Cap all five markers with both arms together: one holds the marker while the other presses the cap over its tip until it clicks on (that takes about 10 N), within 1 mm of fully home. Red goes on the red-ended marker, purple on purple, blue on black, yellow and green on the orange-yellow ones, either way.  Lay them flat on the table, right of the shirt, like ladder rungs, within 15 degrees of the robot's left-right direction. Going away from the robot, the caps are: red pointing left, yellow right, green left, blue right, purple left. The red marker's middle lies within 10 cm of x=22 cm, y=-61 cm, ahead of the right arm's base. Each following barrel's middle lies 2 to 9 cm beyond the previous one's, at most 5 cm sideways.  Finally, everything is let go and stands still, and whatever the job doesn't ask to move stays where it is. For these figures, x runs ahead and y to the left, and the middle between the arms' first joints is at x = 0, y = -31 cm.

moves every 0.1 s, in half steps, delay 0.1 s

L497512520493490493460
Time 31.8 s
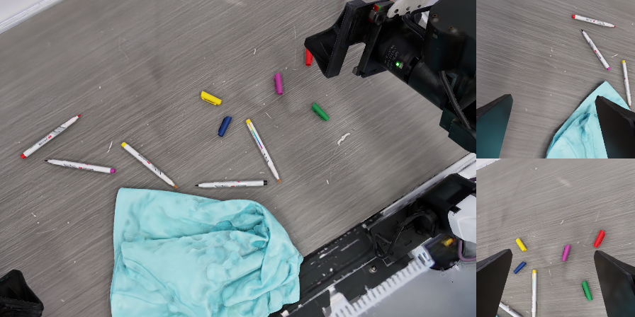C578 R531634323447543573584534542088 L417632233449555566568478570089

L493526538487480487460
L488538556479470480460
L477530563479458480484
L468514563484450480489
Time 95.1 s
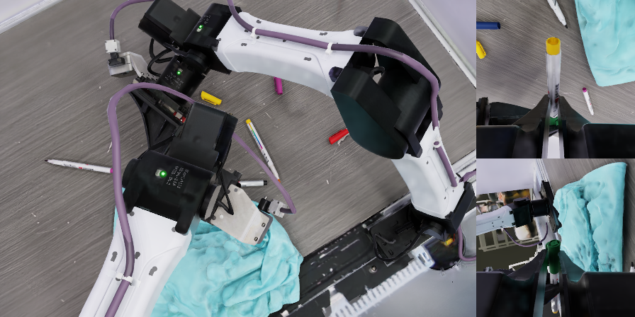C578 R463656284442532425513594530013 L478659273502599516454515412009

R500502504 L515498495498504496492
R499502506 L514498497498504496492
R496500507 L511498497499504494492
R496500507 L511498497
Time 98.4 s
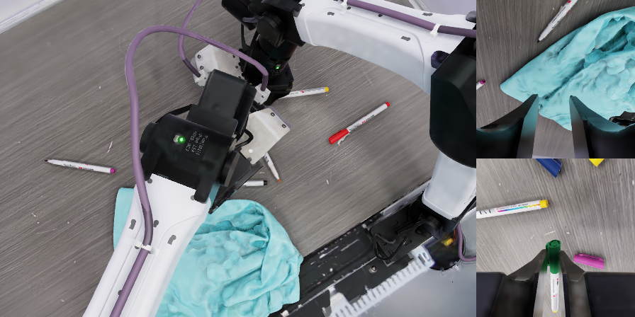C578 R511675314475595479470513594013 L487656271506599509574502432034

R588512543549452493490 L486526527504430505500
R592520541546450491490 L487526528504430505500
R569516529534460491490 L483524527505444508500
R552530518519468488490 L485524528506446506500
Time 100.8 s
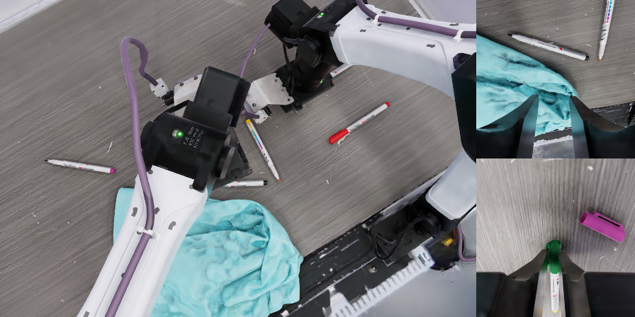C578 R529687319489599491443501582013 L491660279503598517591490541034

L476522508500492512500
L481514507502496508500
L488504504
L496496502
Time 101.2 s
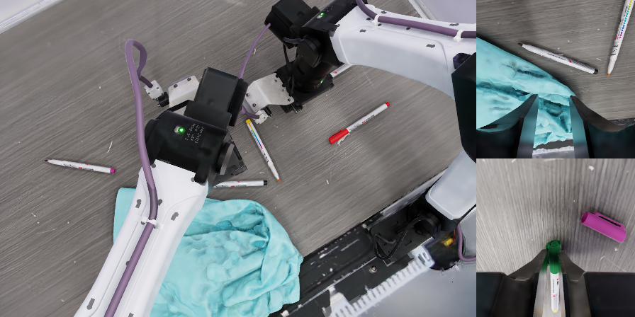C578 R529687319489599491443501582013 L488664280497599517589495545034

L502492501
L503492499
L503492499
L504494498
L503494499
L503494499
L503494499
L503494499
L503494499
L503494499
L503494499
L503494499
L503494499
L503494499
R497500501500500500520 L503494499
R497500501500500500520 L503494499
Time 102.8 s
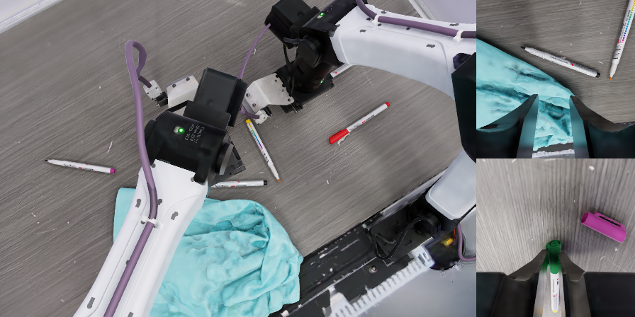C578 R529687319489599491443501582013 L488665280496598517589496545034

R497500501500500500518 L503494499
L503496499
R493478507506502506500
R488458511513502510500
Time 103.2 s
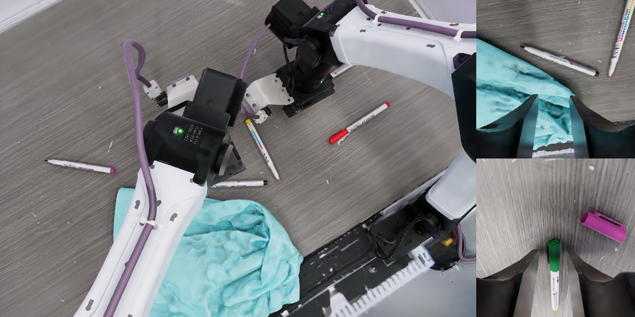C578 R529687319489599491443501582032 L488664280496598518589495545034

R481438526516516512500
R474424538520528513500
R472432544515542507506
R471442550513550501507
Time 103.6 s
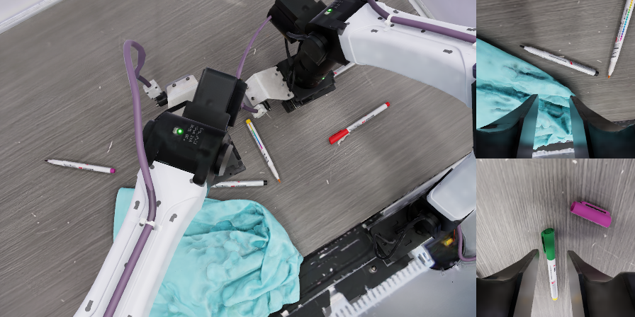C578 R527680321484599497451495587033 L488664280496598518589495545034

R476456549508554495505
R482474543503556492500
R488488538497556489500 L514510508
R490492534496558488500 L529518518
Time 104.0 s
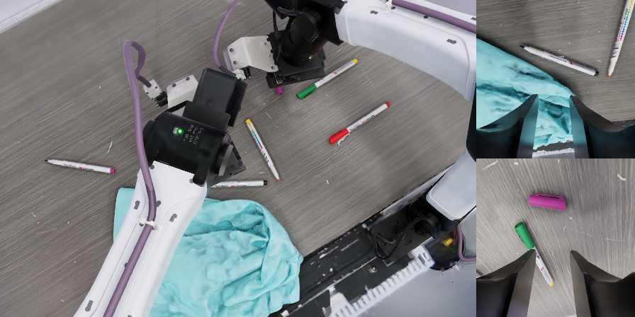C578 R523675328485599503474493596038 L488664280496598518589495545034

R488486538496558488500 L546532531
R489482540497558489500 L561548543
R490484539496558491500 L567570544493496503500
R495486535496554491500 L562578541491494504500
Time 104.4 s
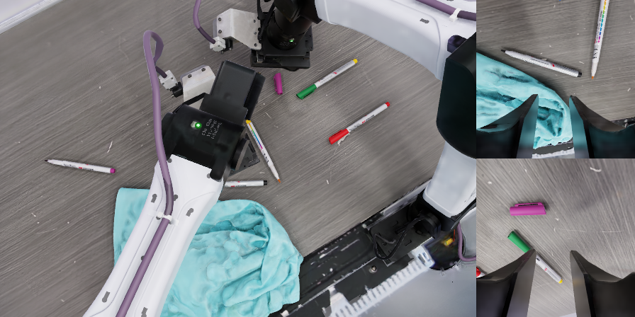C578 R519673332489599503498497600038 L496665285498598521590492542034

R501488529498546492500 L547566534492492505500
R500490526498540492500 L535554524492492505500
R501490524498536492500 L527546517494492506500
R497488527500532493500 L521544515494494506500
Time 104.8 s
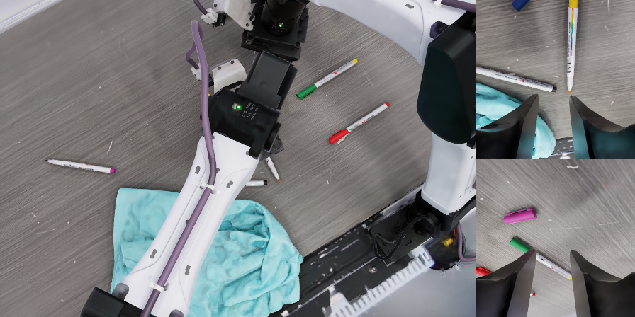C578 R517672335491600502516500599038 L504671290499598520590492543034

R499490525501530494500 L517546511493494507500
R502494520501522494500 L508544505491494506500
R502494520501520494500 L505542503491494506500
R500494523500520496500 L503540502493494507500
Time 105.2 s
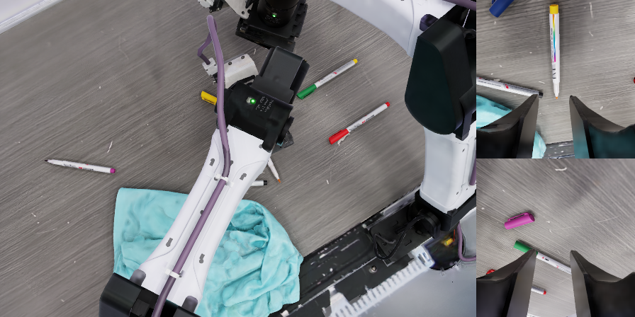C578 R516671337493600500528502596038 L508673293500598521590491543034

R497492527502522497500 L505540503493494507500
R499492528502524497500 L507544504493494507500
R499492525503524495500 L507546504492494509500
R500494523503520495500 L502544501492494509500
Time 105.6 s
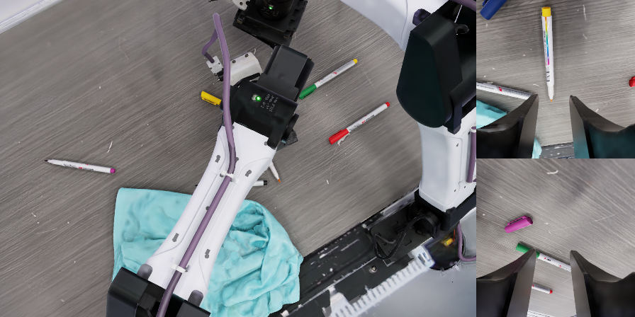C578 R515670339493600500537503593038 L510674295500598521590491543034

R501496517503514495500 L497540498492494509500
R505496515503508495500 L492536495492494509500
R505496515505506496500 L490532496493494507500
R504496517505504496500 L490532496493496507500
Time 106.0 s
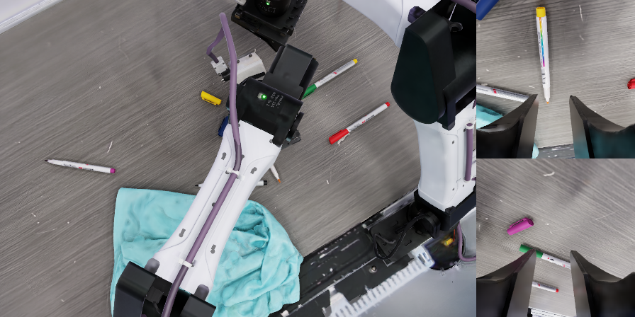C578 R515670339494600499541504591038 L511675295500598520590491544034

R503496518507504497500 L490534496493496507500
R502498515506502499500 L492532497495496508500
R503500511 L492522497496496507500
R500500507 L496508500
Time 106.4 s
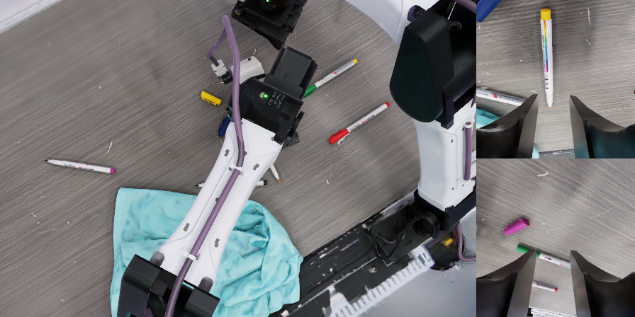C578 R515670341495600500543502590038 L510679294497598517589495545034

R498500503 L499496502
R496500502 L501492503
R496500502 L502494501
R496500502 L502496501
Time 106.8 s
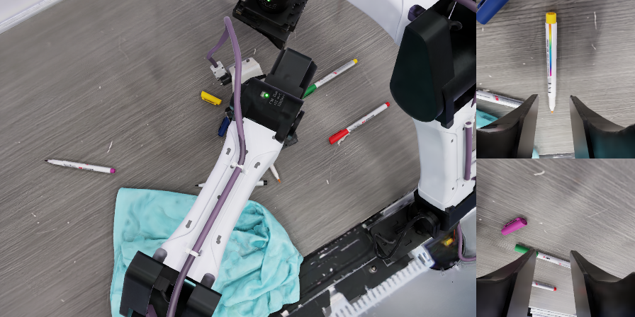C578 R516670341496600501543501590038 L509679294495598517589496546034

R496500502 L503496499
R496500502
R496500502
hold
hold
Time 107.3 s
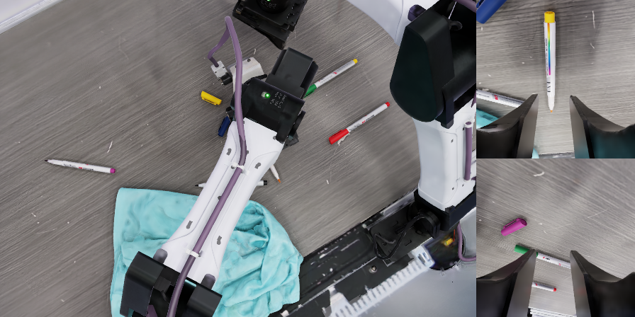C578 R515670341495600501543501590038 L510679294496598517589496546034

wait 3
L499512502497500501500
L500524504494500501500
L500524504
L499536502493502503500
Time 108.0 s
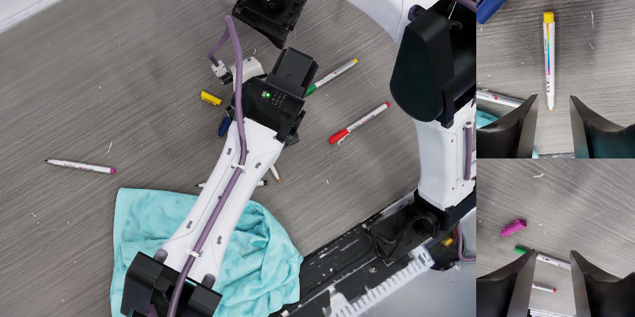C578 R515670341495600501543501590038 L510679295496598517589496546034

L495542492490502505500
L495538492491502504500
L494534494491500504500
L496530495492500502500
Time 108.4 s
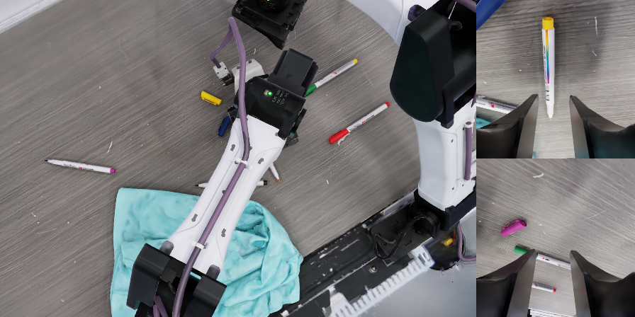C578 R515670341495600501543501590038 L510683295494599515589498546034

L497530493493502503500
L497532493493502503500
L497532493492502502500
L495532492492502502500
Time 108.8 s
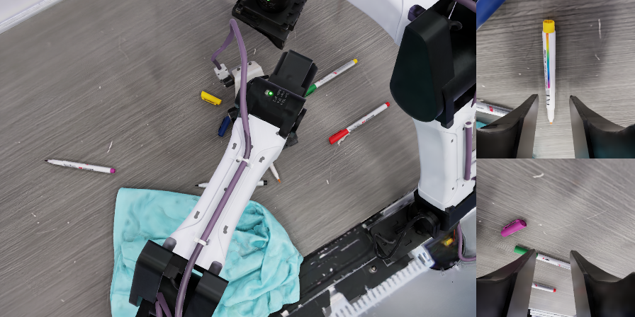C578 R515670341495600501543501590038 L510685295494599514589499546034

L495530492493502503500
L499522494494502501500
L499516494
L498516496
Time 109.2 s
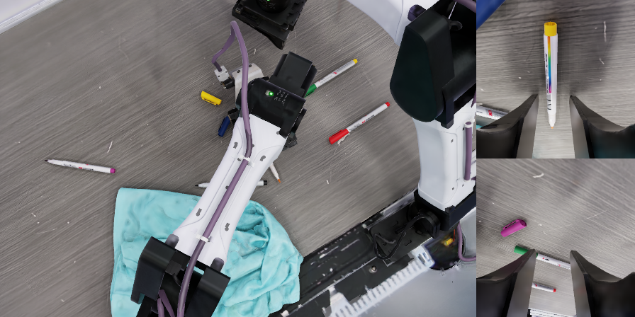C578 R515670341495600501543501590038 L510687294493599512589500546034

L499516494
L498514496
L499510497
L501504498
L501504498
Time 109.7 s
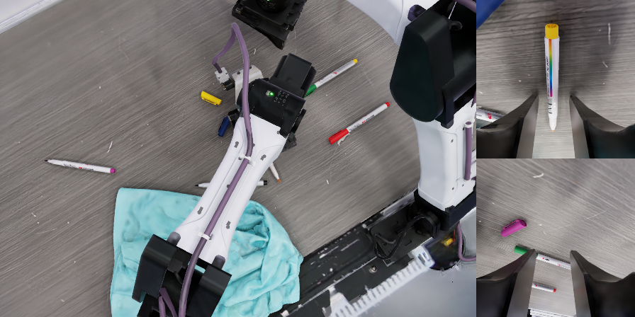C578 R515670341495600501543501590038 L510688294493599511589501546034

L501504498
hold
L501504498
L501504498
L499504497
L501504498
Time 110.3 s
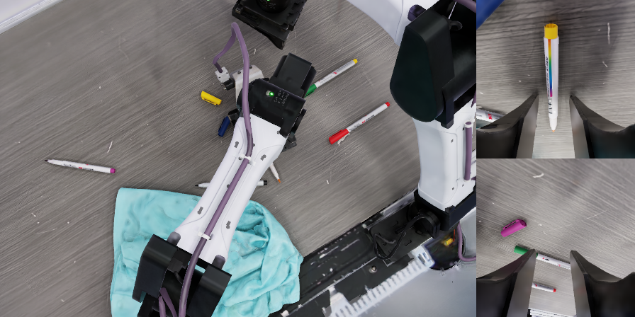C578 R515670341495600501543501590038 L510688294493599511589501545034

L501504498
L499504497
hold
hold
L498504499
L498502499
L498502499
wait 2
L500502500500498500466
L500502500500498500466
L497502501499498502477
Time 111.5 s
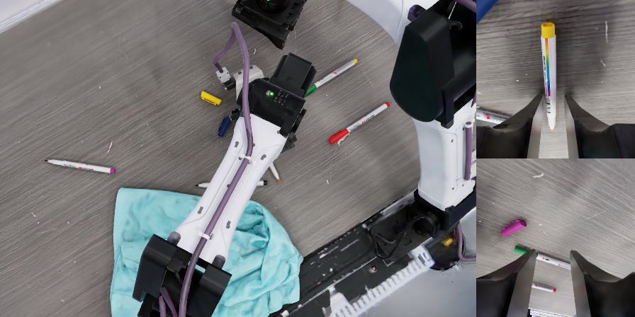C578 R515670341495600501543501590038 L510688294494599511589500545009

L496502500501500503492
L496502500501500503492
L496502500501500503492
L496478502504500500492
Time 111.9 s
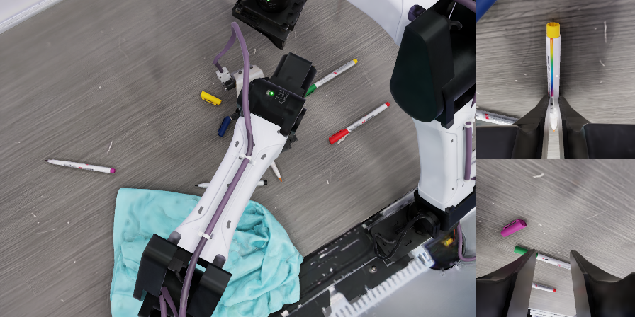C578 R515670341495600501543501590038 L510688294494599511589500545009

L499454506508500498492
L499426509515506495492
L500398512520514494492
L497392508519530496492
L496386507519542496492
L494394501517552496492
L493408496514558497492
